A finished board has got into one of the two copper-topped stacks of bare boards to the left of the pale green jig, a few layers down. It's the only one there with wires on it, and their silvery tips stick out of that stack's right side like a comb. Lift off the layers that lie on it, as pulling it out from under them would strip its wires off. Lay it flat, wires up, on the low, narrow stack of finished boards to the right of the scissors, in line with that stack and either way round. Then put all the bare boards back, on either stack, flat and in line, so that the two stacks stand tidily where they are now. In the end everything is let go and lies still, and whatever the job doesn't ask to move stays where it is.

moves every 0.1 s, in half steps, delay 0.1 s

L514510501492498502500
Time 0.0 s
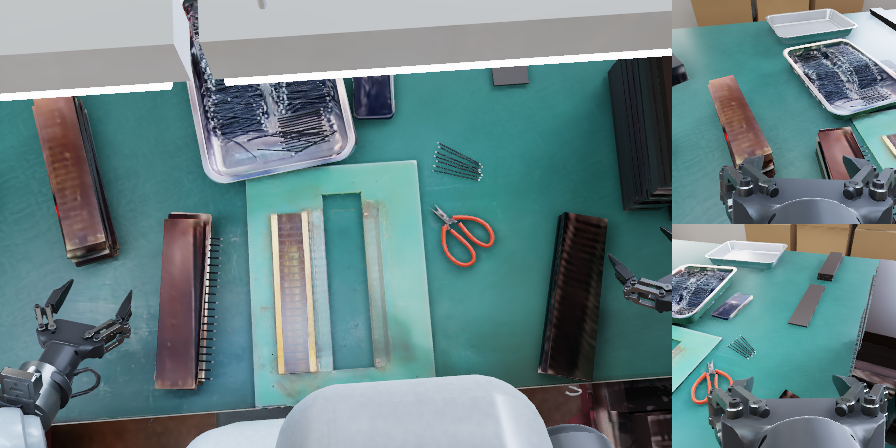C578 R606776300464559572589501545090e582758174 L412777284519562576598496479089e421732141

L530518499482496503500
L572534503464494504500e263368567
L600552500448492508500
L615584483432492509500e169364776
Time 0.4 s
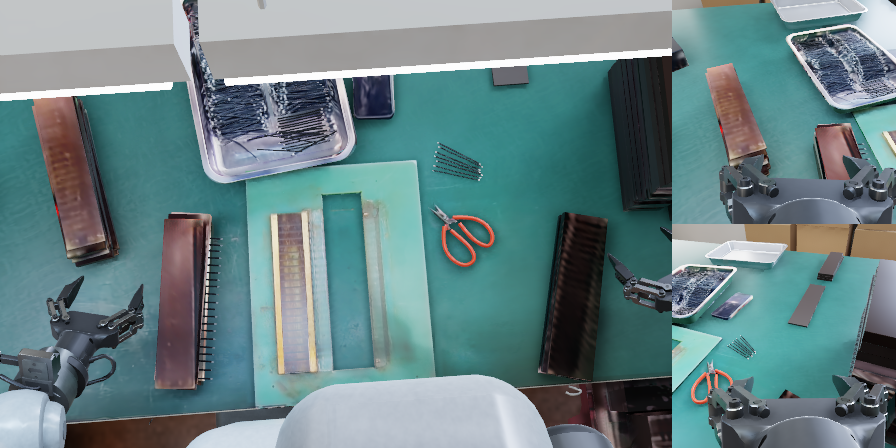C578 R606776300464559572589501545090e582758174 L418779289514570570599495485089e404727151

L622610463419490512500e230430842
L593618444417492518500e314480818
L545620426419494528500e380498773
L495596426436498533500e427486697
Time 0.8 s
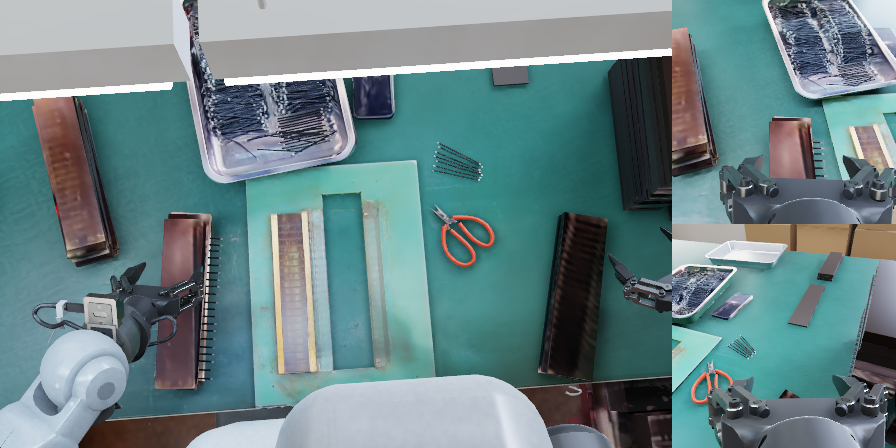C578 R606776300464559572589501545090e582758174 L439791291516585549599486492089e375722180

L472564447457500528500e458480626
L475526479481500515500e481486557
L492506500
hold
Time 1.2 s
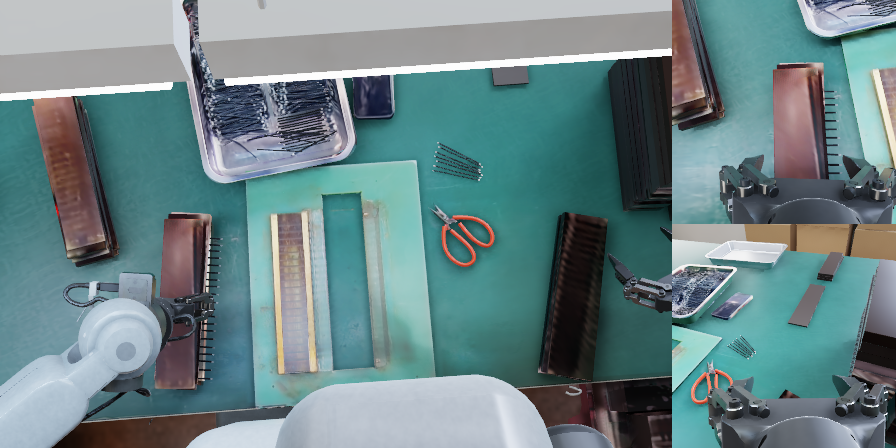C578 R606776300464559572589501545090e582758174 L435799285505594532600497494089e368721199

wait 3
L500508500500500500490
L500518500500500500490
L500534498500500500492e495492512
L500546496e493492516
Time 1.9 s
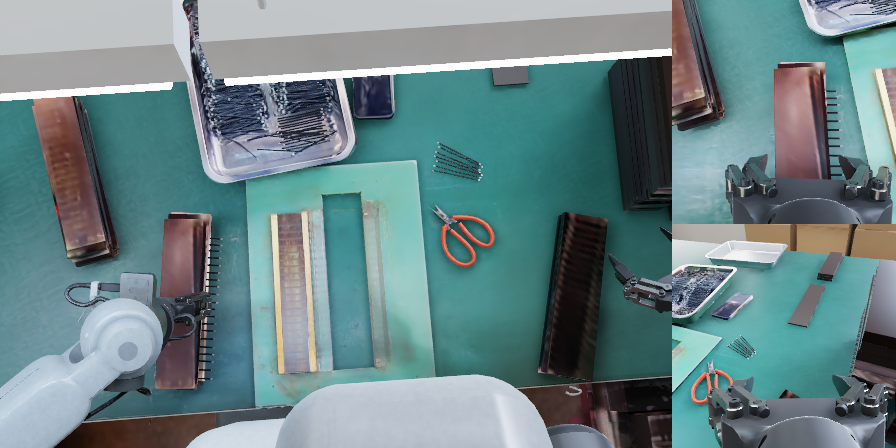C578 R606776300464559572589501545090e582758174 L436802285505594533600497494080e368722200

L496540496
L500530498
L502516500
L500510498e489480520
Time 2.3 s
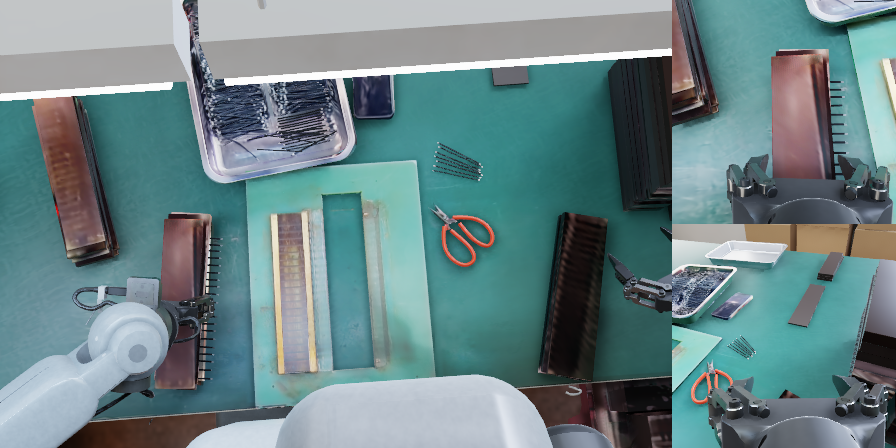C578 R606776300464559572589501545090e582758174 L435808285505595532600497494080e368721202

L500504500500500500465e489476522
L498502498500502500465
L500500498500500500474
L498500498500500500482
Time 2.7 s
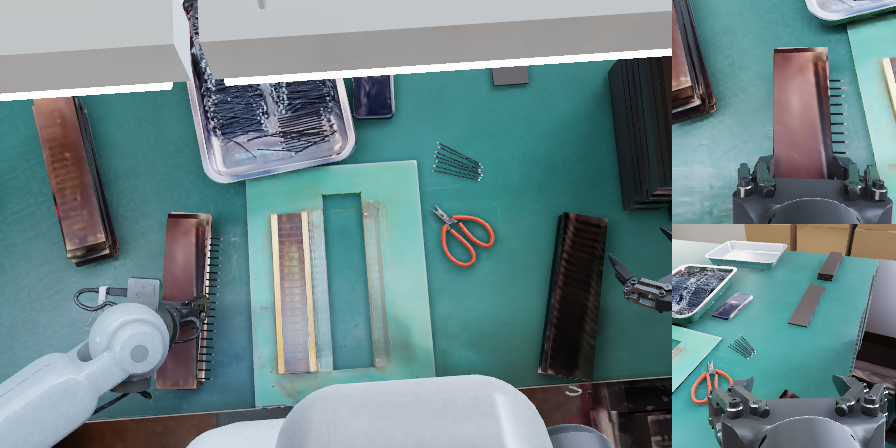C578 R606776300464559572589501545090e582758174 L435809285505594533600497494063e367719204

L498500500500500500482
L500500500500500500482
L500482500
L500464500
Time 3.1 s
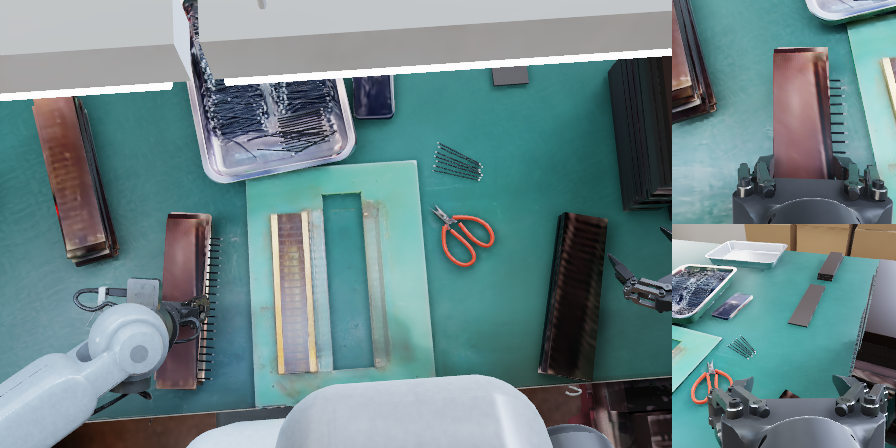C578 R606776300464559572589501545090e582758174 L435809284505595532600497495063e366718204

L502464504
L502476508
L502490502e493486512
L502494504e495488512
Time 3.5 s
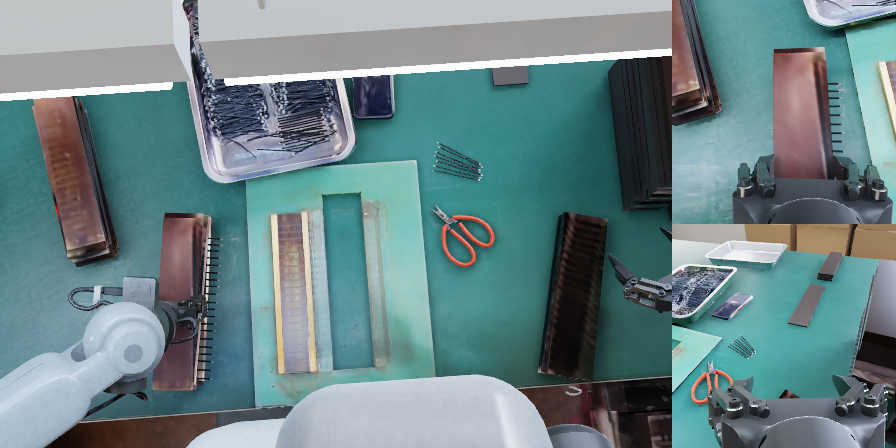C578 R606776300464559572589501545090e582758174 L435804285505594532600497494063e365716205

L504496500
L504498500
L504498502
L504498502
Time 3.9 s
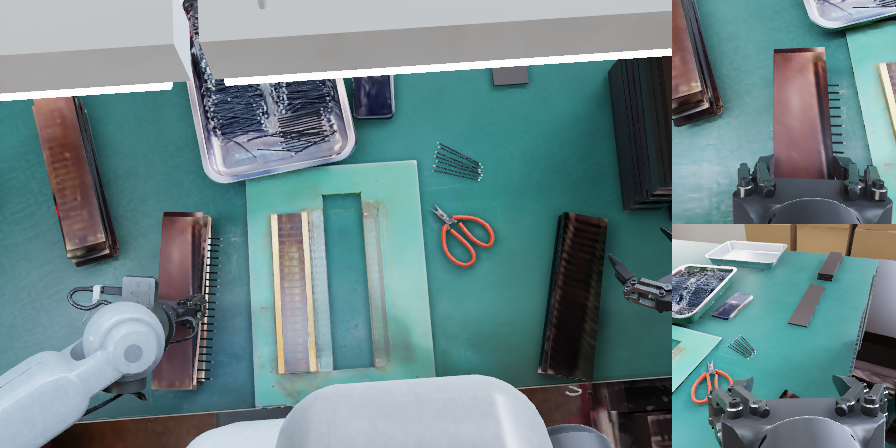C578 R606776300464559572589501545090e582758174 L435803285505594533600497494063e365714206

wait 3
L489490512500498500490
L479480523500496500490
L441470561502488502490
L416468588500484502490
L397478608502480504490
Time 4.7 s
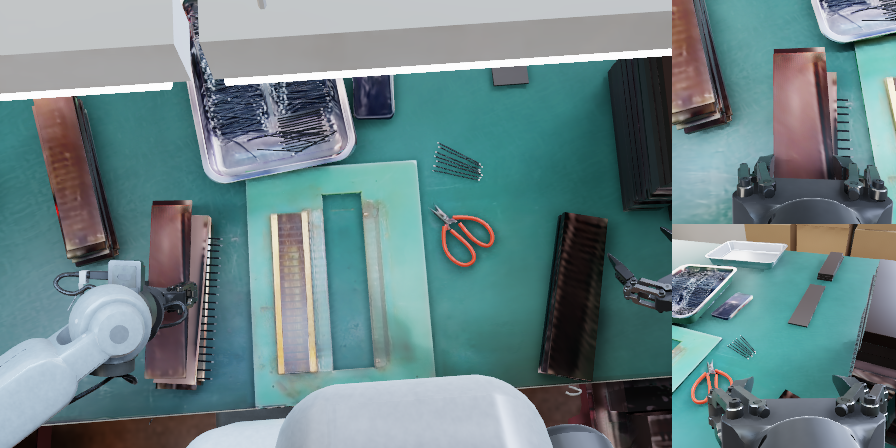C578 R606776300464559572589501545090e582758174 L427799294504595531600496500063e364712208

L397490608502480502490e499502526
L401498602502480500490e500506534
L395500601502480502490
L399502600500480502490
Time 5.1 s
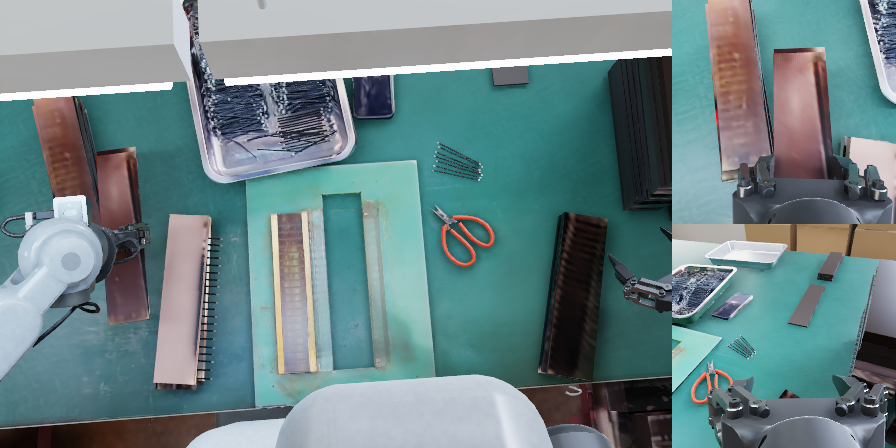C578 R606776300464559572589501545090e582758174 L408797314500594533599496513063e364711214

L397500600500480502490
L404502592500484502490
L412506582500488502490
L435516557500494502490
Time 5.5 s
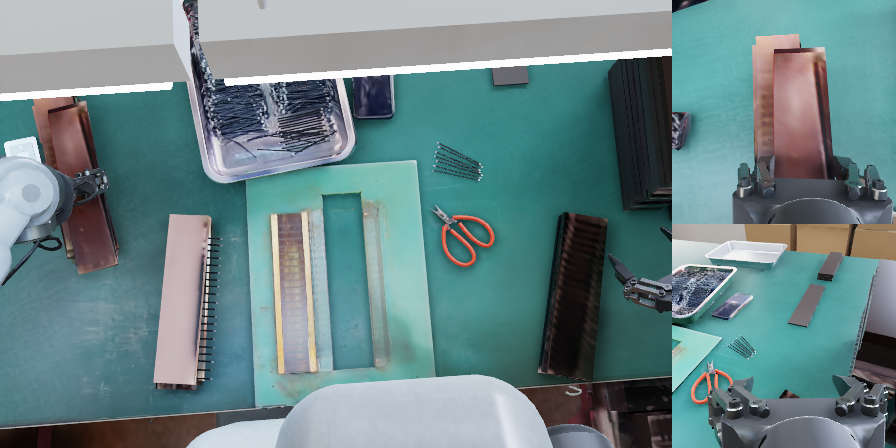C578 R606776300464559572589501545090e582758174 L391798332497595533597496523063e364708225

L452524538
L473524515
L486516505
L494506502
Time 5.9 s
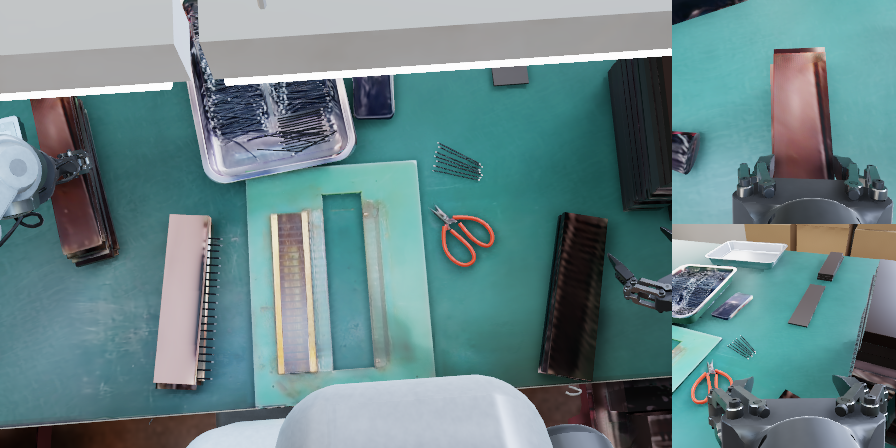C578 R606776300464559572589501545090e582758174 L386802336496594533597496524063e365705231

L496506500e500484510
L496504500500500502517e500482510
L494500500498500502517
L494500500500498500515
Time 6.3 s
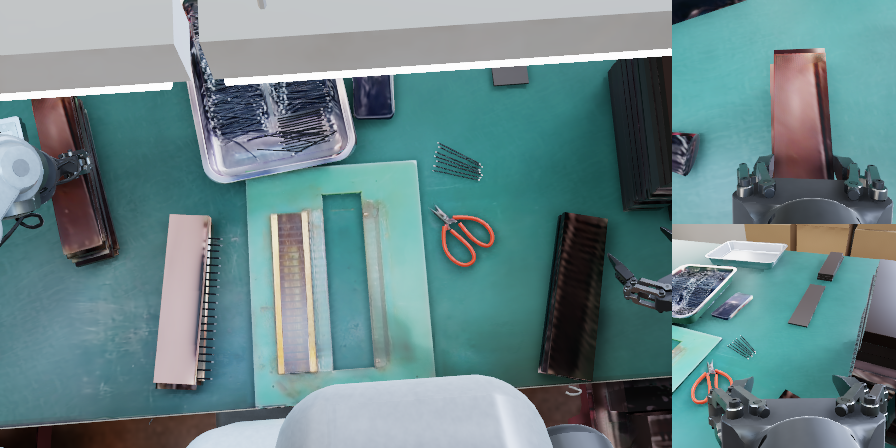C578 R606776300464559572589501545090e582758174 L386802337496594533597496524075e365704232

L494502500500498500505
L496502498
hold
hold
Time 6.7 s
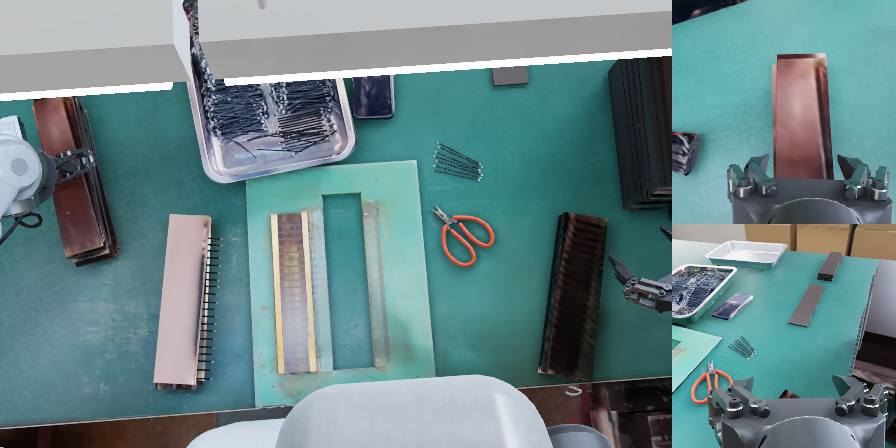C578 R606776300464559572589501545090e582758174 L385803337495594533597496524079e365704232

hold
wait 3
L500486500
L500472500
L510464492500504500500
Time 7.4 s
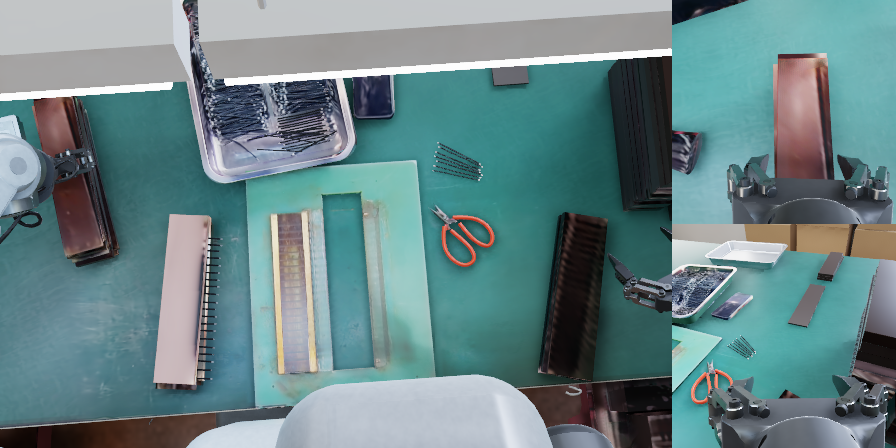C578 R606776300464559572589501545090e582758174 L385800336495595532597497525079e364703231

L521466483
L552478446500510500500
L580488417500516500500
L599498400500518500500
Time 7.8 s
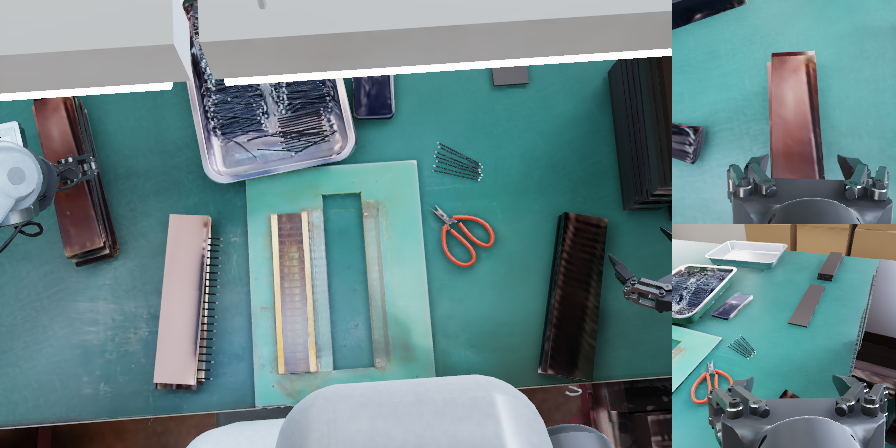C578 R606776300464559572589501545090e582758174 L393795328496594533598497520079e363700225

L601500398500518500500
L601504398500518498500
L599506398500518498500
L597512398498518500500
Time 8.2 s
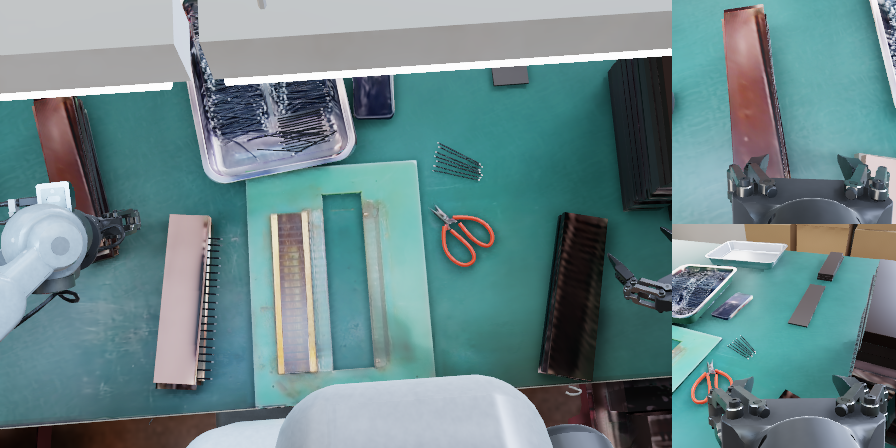C578 R606776300464559572589501545090e582758174 L411796309500594534600497509079e362697218

L597516398498518500500
L590516408498516498500
L580516413498516498500
L561512435500512500500
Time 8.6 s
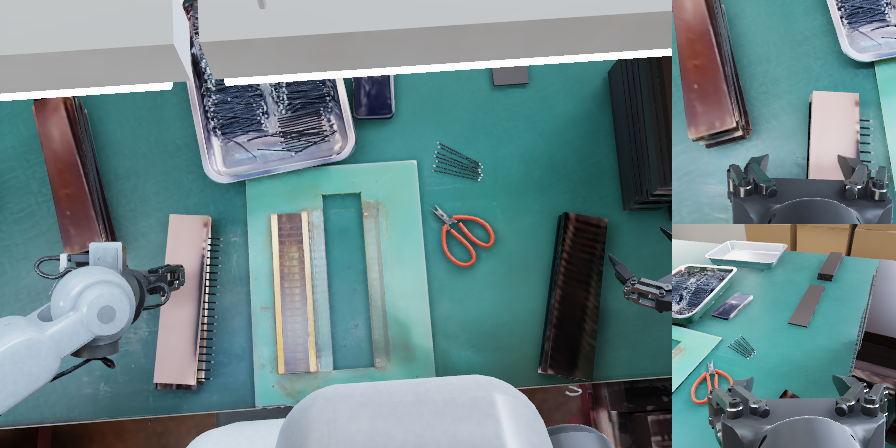C578 R606776300464559572589501545090e582758174 L428799291503594533600498498079e361698216

L548510448498508498500
L529504471
L515502485
L508500494
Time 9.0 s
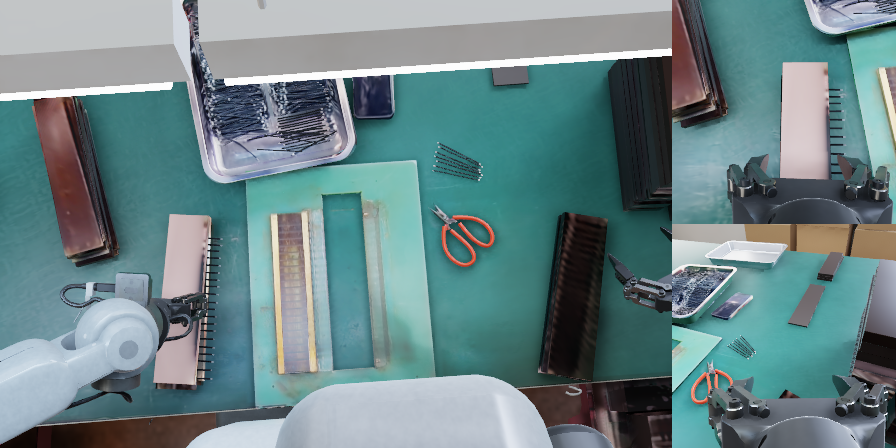C578 R606776300464559572589501545090e582758174 L434800285505595532600497495079e362699216

L506500496
hold
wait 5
L500508500
L500516500
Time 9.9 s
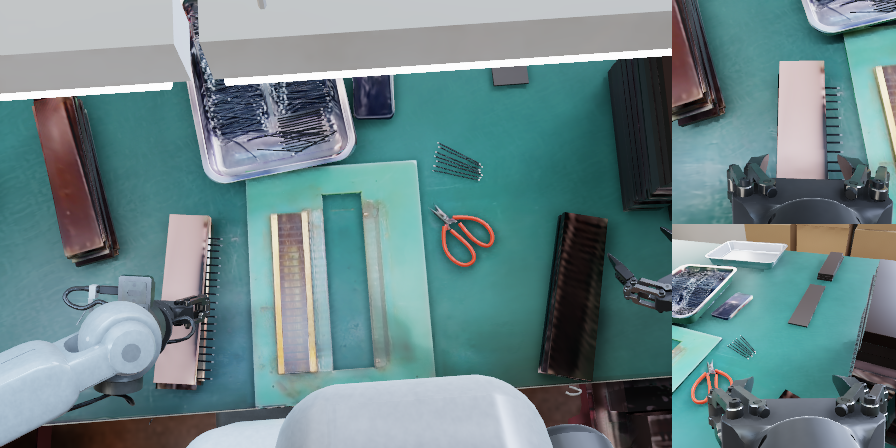C578 R606776300464559572589501545090e582758174 L435800284505594532600497495079e362700217

L500530500
L500540500
L498538498
L498528498
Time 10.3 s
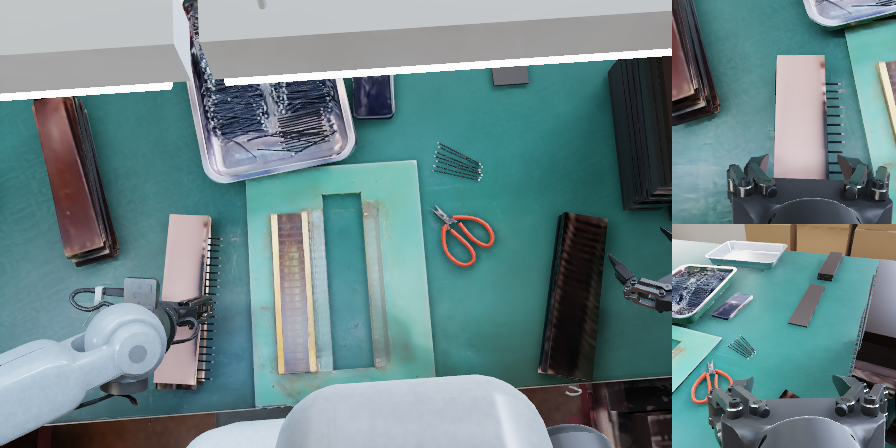C578 R606776300464559572589501545090e582758174 L435807284505594532600497494079e362702219

L498516500
L500510500
L498504500500500500465
L500502500500502500465
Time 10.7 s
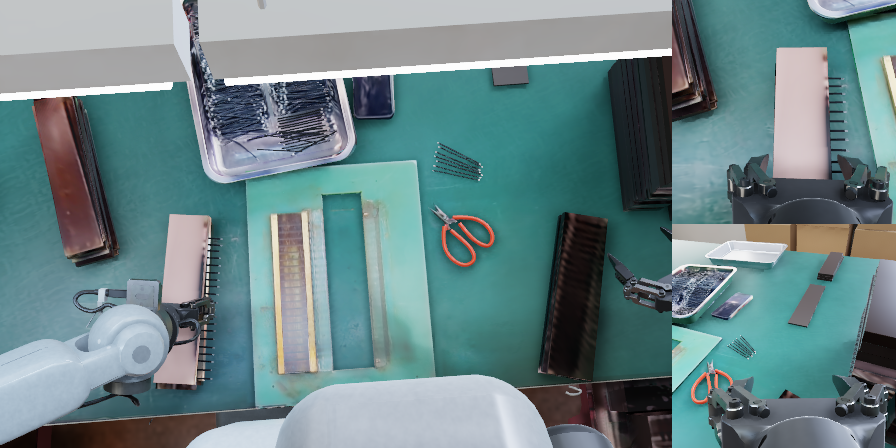C578 R606776300464559572589501545090e582758174 L435809284505595532600497494071e362703220

L498502500500500500474
L500502500500500500483
L500502500500500500483
L500500500500500500482
L500482500
L500466500
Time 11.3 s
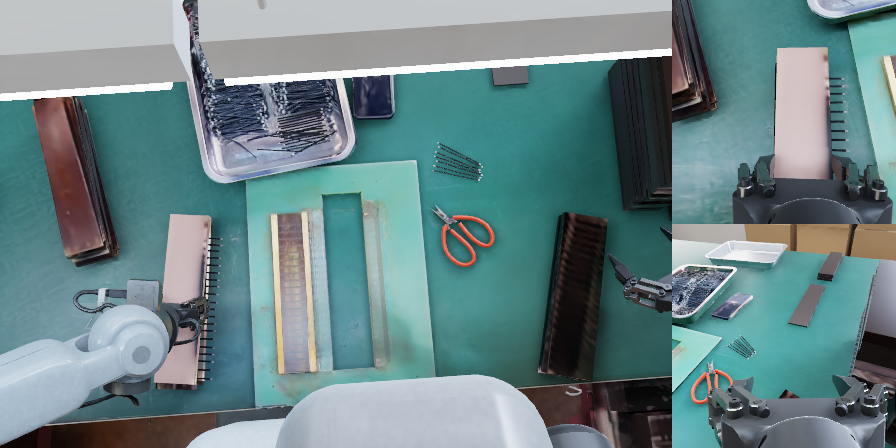C578 R606776300464559572589501545090e582758174 L435809284505595532600497494063e362702220

L502464502
L502474510
L502486506
L500490506
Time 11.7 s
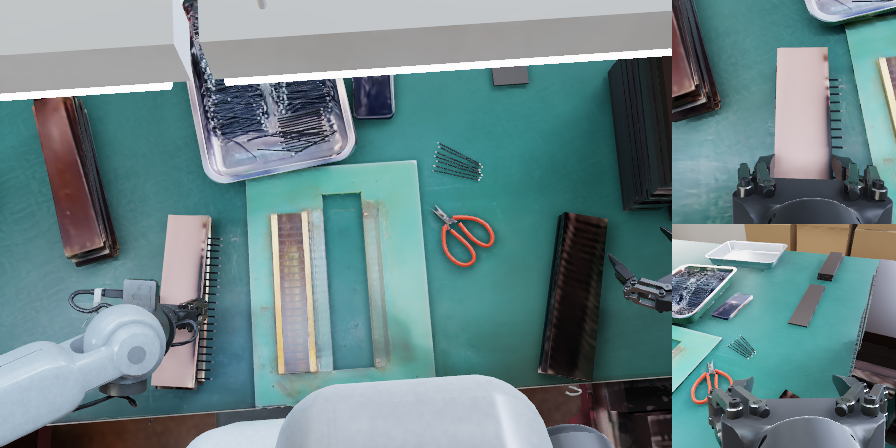C578 R606776300464559572589501545090e582758174 L435805283505595531600497494063e362701218

L502492506
L500494506
L502494506
L502494506
L500494506
L500496504
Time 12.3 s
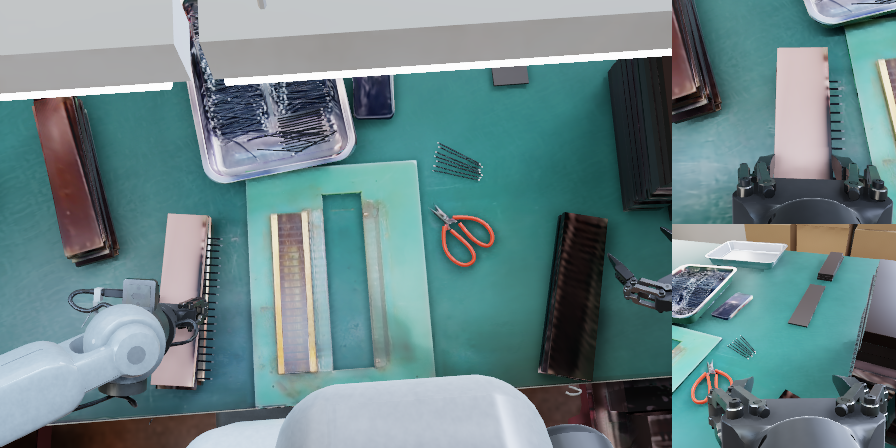C578 R606776300464559572589501545090e582758174 L435804284505595532600497494063e362701218

hold
hold
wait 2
L498480504500498500490
L494460506500494500490
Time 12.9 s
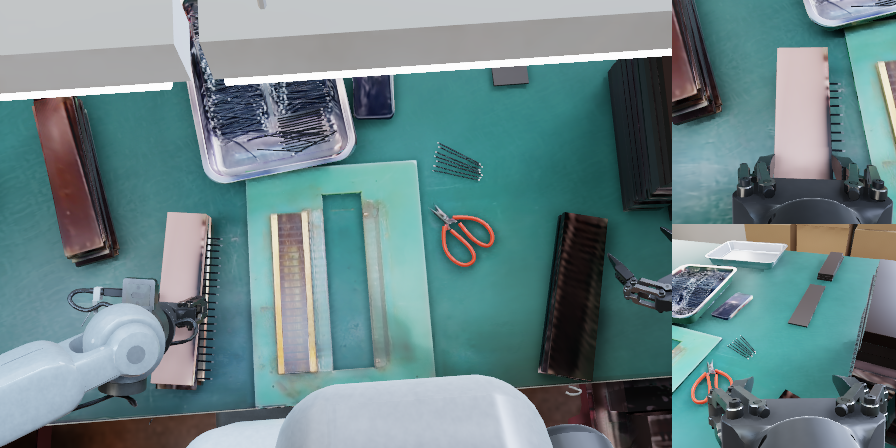C578 R606776300464559572589501545090e582758174 L435803284505595531600497495063e362700217

L462448544502488500490
L432450577502484500490
L403468608504478502490
L397488612502478502490
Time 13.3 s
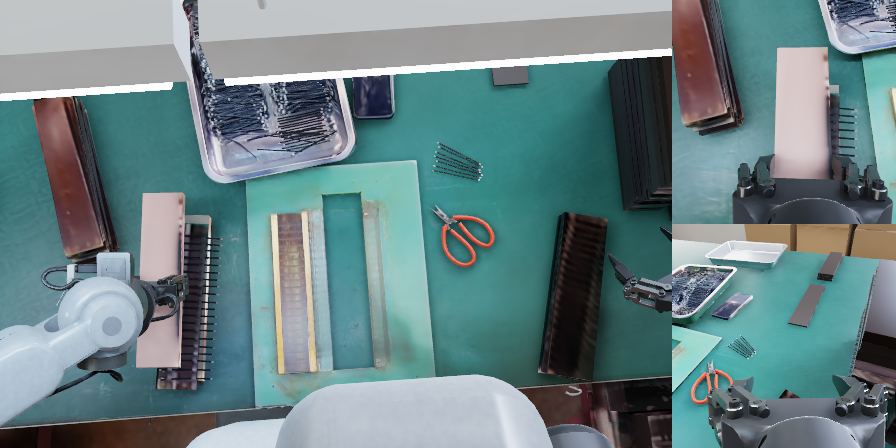C578 R606776300464559572589501545090e582758174 L424794295502595532600496505063e361697216

L395500609502478502490
L395500611502478502490
L395500609502478502490
L395498609502478500490
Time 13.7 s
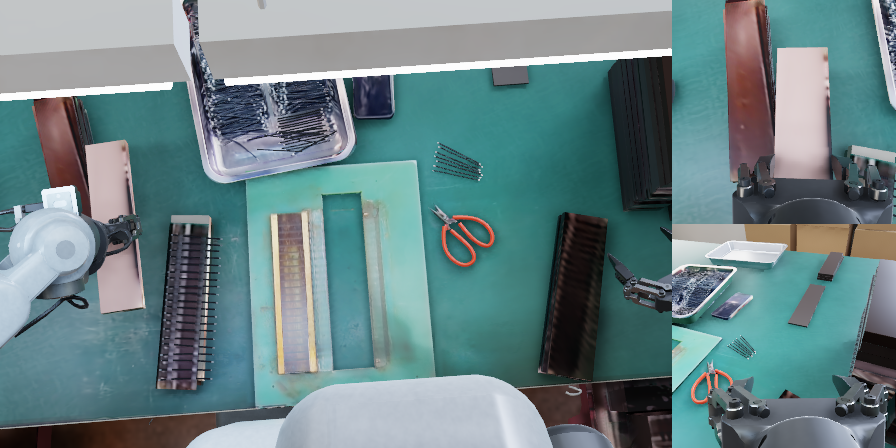C578 R606776300464559572589501545090e582758174 L404794316497595532598497519063e362698220

L402500598502482500490
L410502590502486502490e510524538
L433514565500492502490e509522532
L454524546
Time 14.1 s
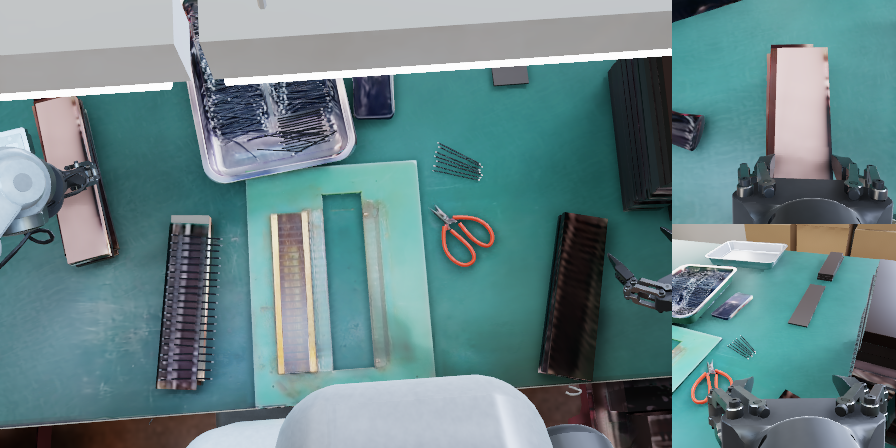C578 R606776300464559572589501545090e582758174 L388795333494594532596497527063e363701227

L475526519
L488518505
L496512500
L498508500
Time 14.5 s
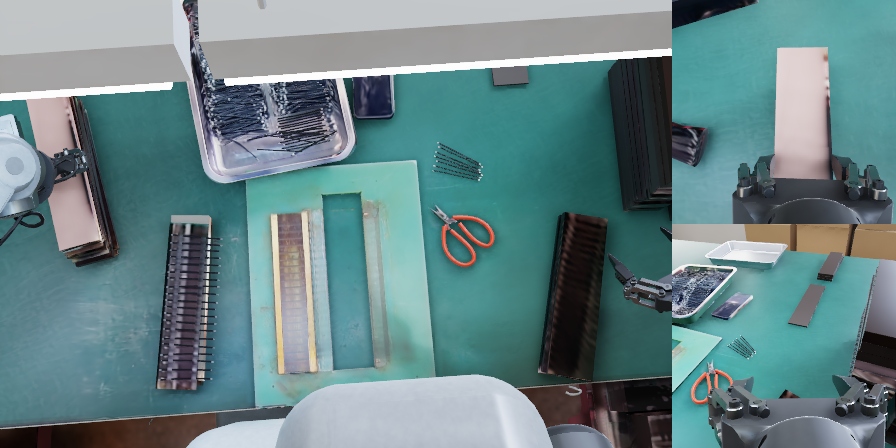C578 R606776300464559572589501545090e582758174 L386798335494595532596497528063e364703230

L496504502500500500517e500488504
L498502502500500500517e500488504
L496502500500500500515
L498508494498500500505
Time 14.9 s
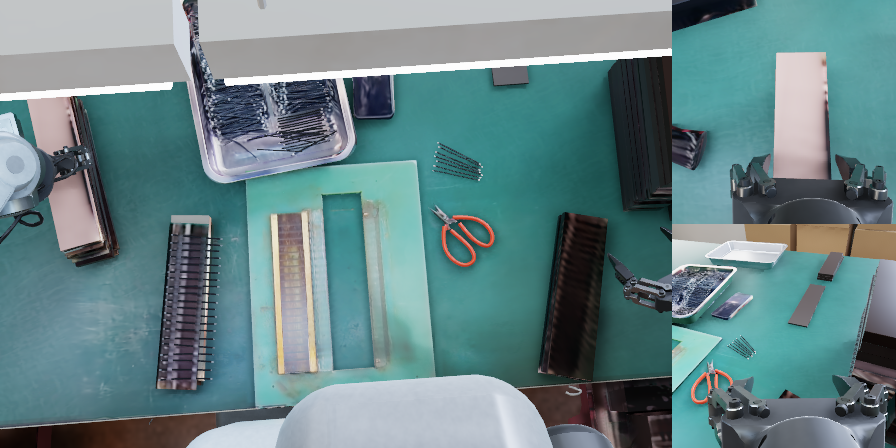C578 R606776300464559572589501545090e582758174 L386798336494594533596497527078e364702231

L496508494
L496504496
L498502498
hold
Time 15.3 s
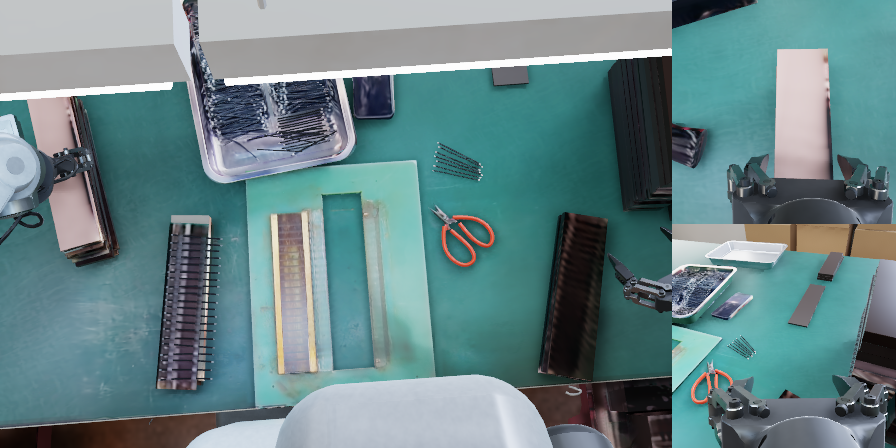C578 R606776300464559572589501545090e582758174 L385799335494595532596497527079e364702231

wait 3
L500484500
L500466500
L508460492
L517462487502504500500
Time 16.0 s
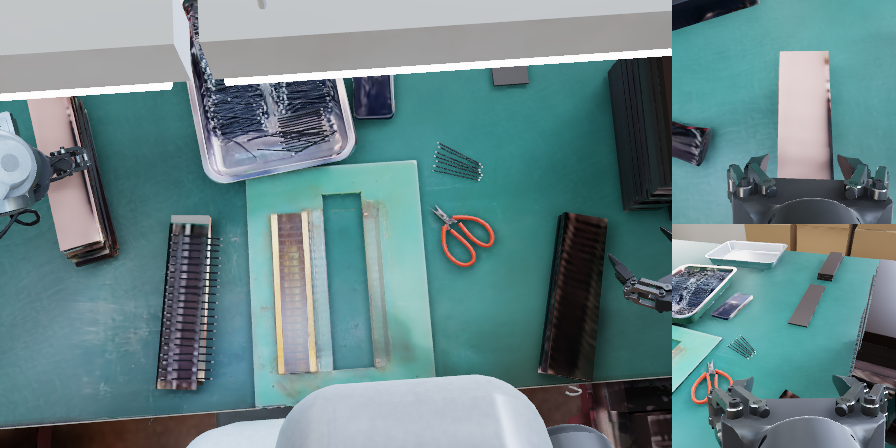C578 R606776300464559572589501545090e582758174 L385794334493595531596497528079e363700228

L546476450502510500500
L570482421502514500500
L588494402500516498500
L589498400500516498500
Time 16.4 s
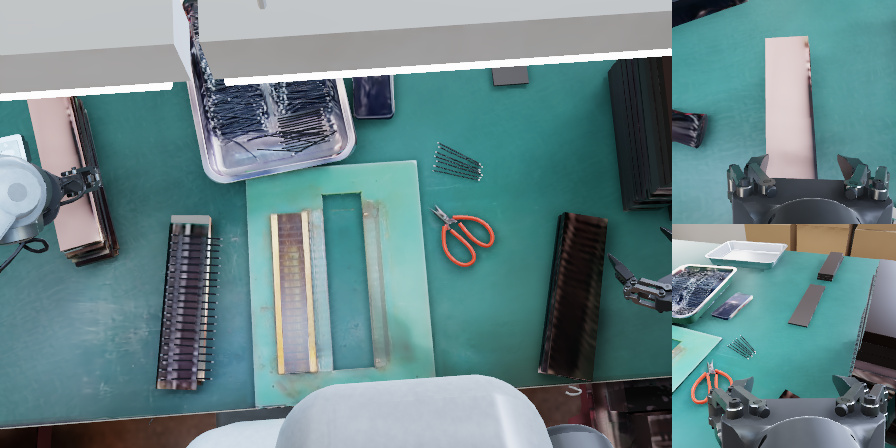C578 R606776300464559572589501545090e582758174 L396790322496594533598497521079e362697221

L587504400498516500500
L587508400498516500500
L586520402500516500500
L583530400500516500500
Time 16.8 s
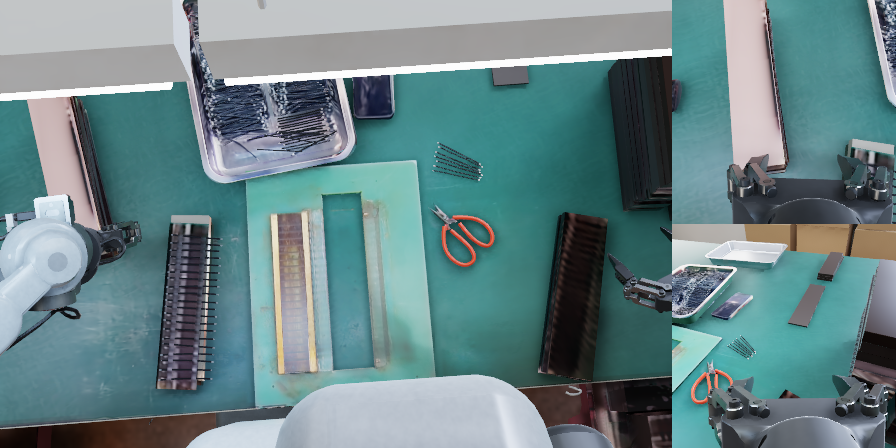C578 R606776300464559572589501545090e582758174 L412792303499594534599498511079e361695213

L583540400498516498500
L578546403498516498500
L572546411498514498500
L568542417496512498500
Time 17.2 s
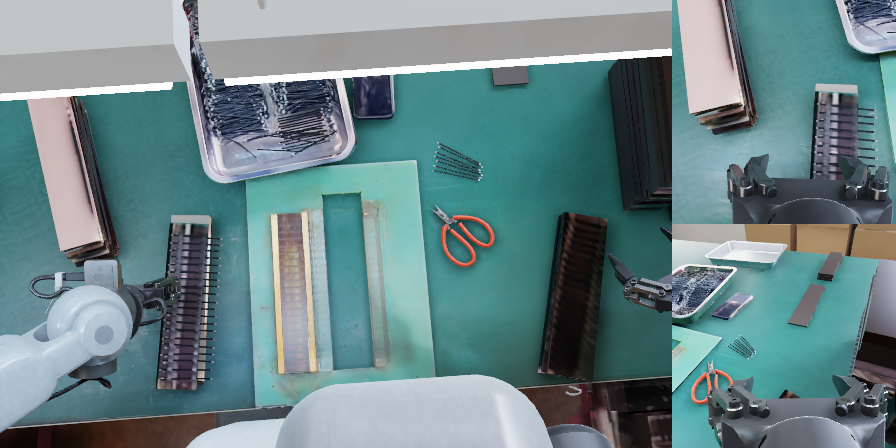C578 R606776300464559572589501545090e582758174 L427800286502594534600497501079e361696212

L551532438498510500500
L538524454498508500500
L523514473
L515506485
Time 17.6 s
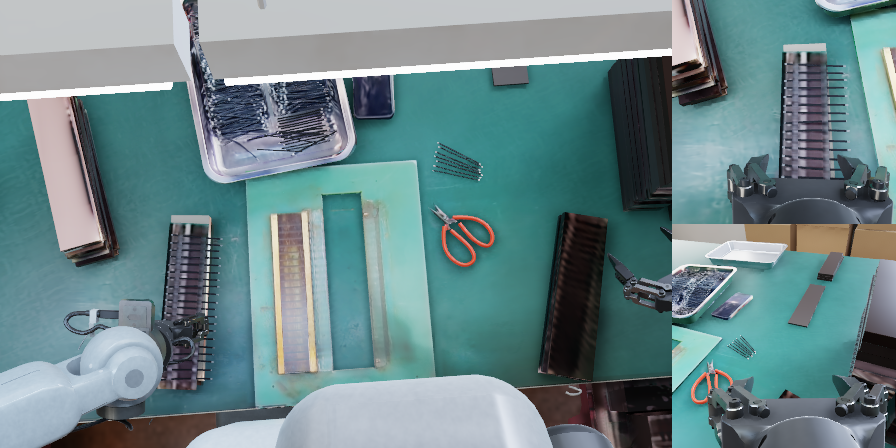C578 R606776300464559572589501545090e582758174 L434805276504595532600497496079e361698214

L506500494
L504500496
hold
hold
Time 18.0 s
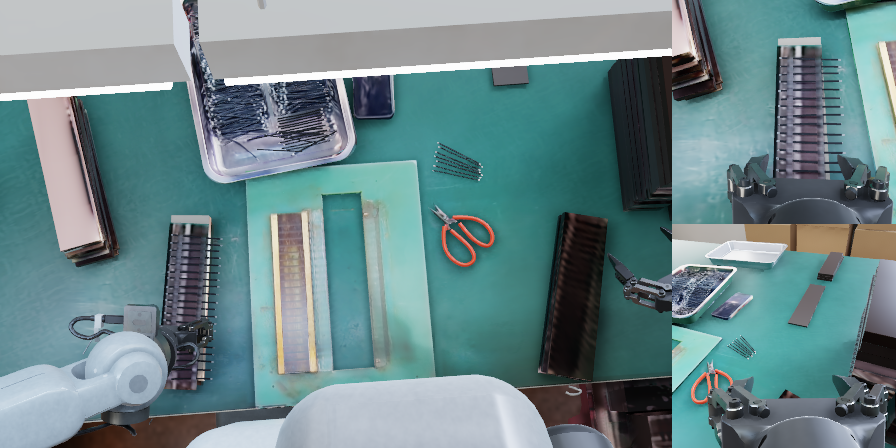C578 R606776300464559572589501545090e582758174 L435806276504595532600497496079e362699215

L502506500
L502512500
L500526500
L500534500
L498532498
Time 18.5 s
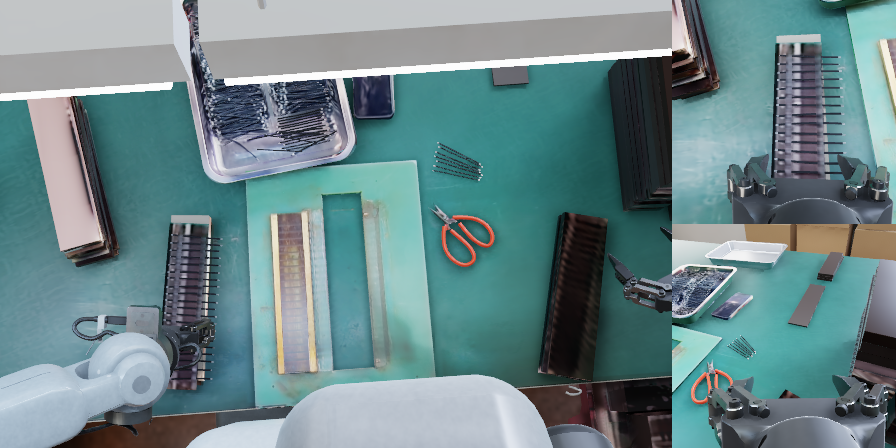C578 R606776300464559572589501545090e582758174 L435810276504594533600497496079e362701217

L498524498
L500514500
L500508500
L500502500500502498465
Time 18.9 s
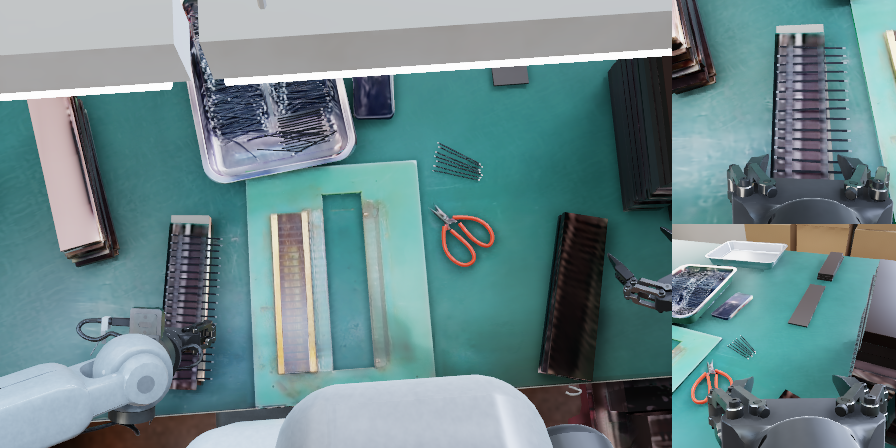C578 R606776300464559572589501545090e582758174 L435813276504595532600497496079e362702218

L500500500500502498465
L500500500500500500474
L498500500500500502481
L498500500500500500481
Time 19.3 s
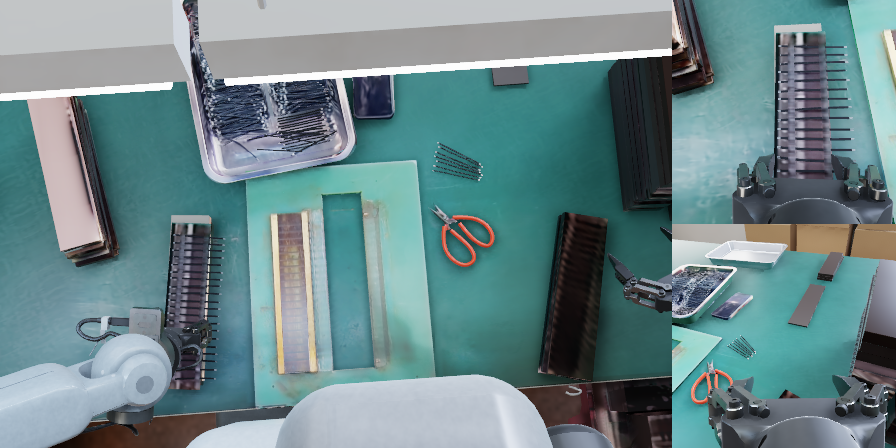C578 R606776300464559572589501545090e582758174 L435813276505595532600497495064e362702218

L500500500500500500481
L500482500
L498464500
L502466504
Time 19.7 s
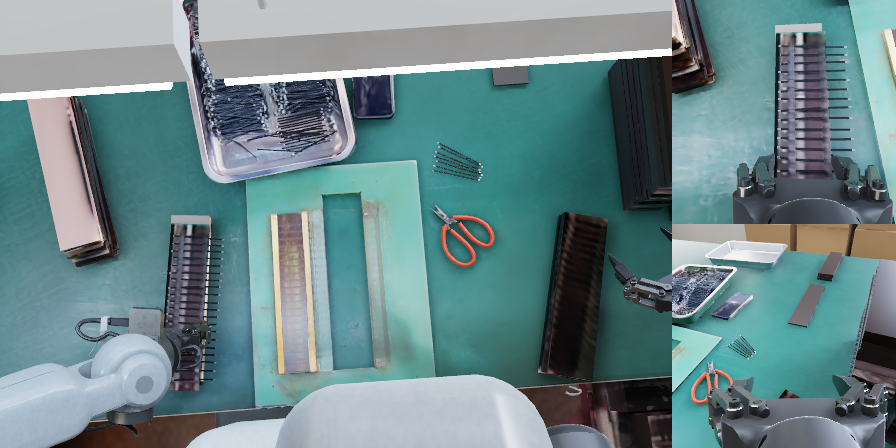C578 R606776300464559572589501545090e582758174 L434810275504595532600497495064e362701217

L506478504
L504490502
L502496502
L504498502
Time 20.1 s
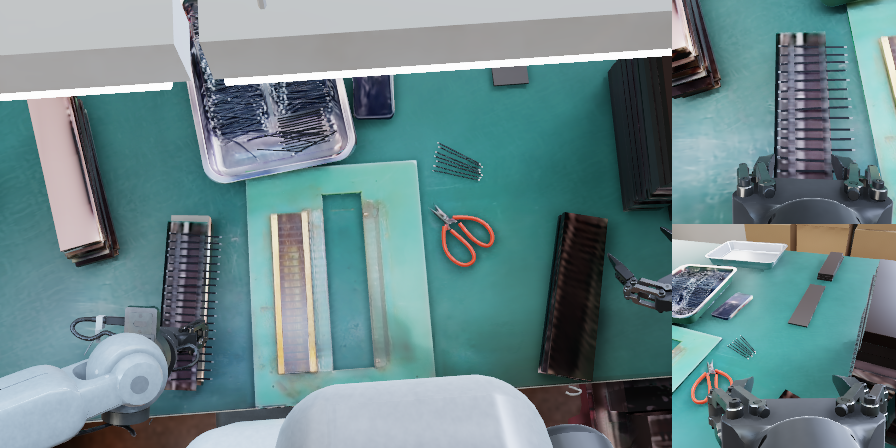C578 R606776300464559572589501545090e582758174 L435808275504595532600497495064e362700216

L504498502
L504498502
L504498502
L504498502
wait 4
R484492505498494498500 L508492504500508500490
R467484511496488496500 L516484511500516500490
R425466521492474492500e578458495 L537466528502532500490
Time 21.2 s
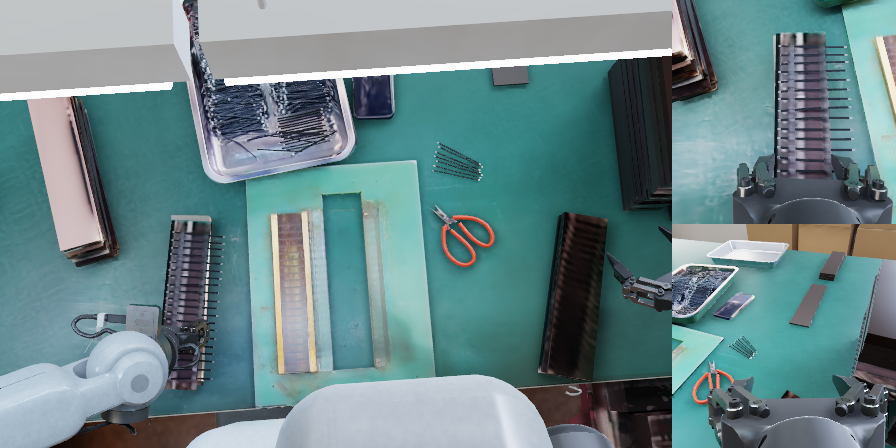C578 R603774301462560570588501548090e587756175 L437806276506595531599497490064e362700217

R393456527490464490500e612440507 L552454538502548500490
R373462524487456485500 L564452547502554498490
R371470524489456485500 L564458551502552498490
R367478522491456486500 L566470555502550500490
